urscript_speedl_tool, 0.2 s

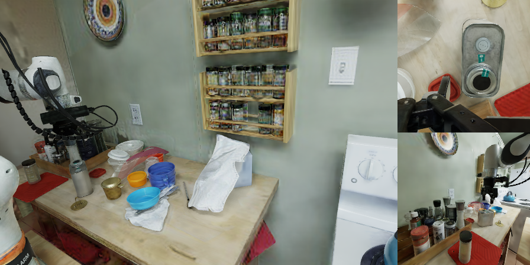R -518 347 832, 0 100 -1, -86 -1 -51, 88. Camera 524, -3 35 94, 100 8 0

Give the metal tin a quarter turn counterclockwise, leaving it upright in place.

halt
